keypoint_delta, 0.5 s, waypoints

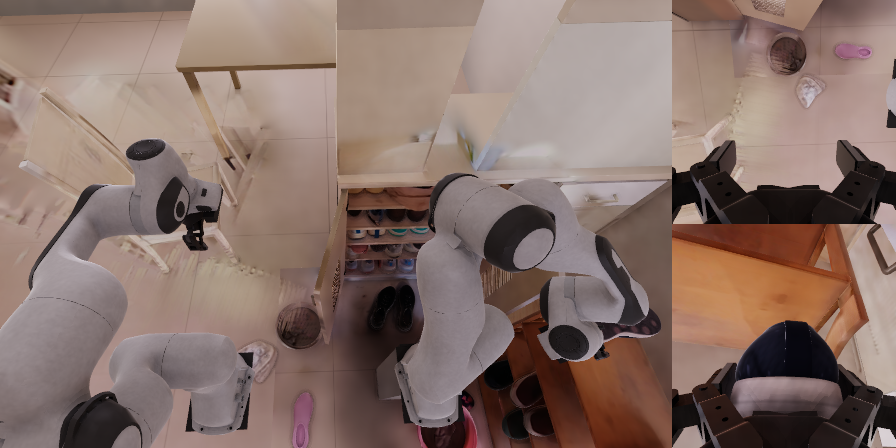R 690 952 190, 67 71 22, -31 0 95, 77. L -357 795 415, 0 100 -2, 1 -2 -100, 85. Camera 1089, -1 87 48, 100 1 0

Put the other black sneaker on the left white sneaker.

R512407534494461638463466539
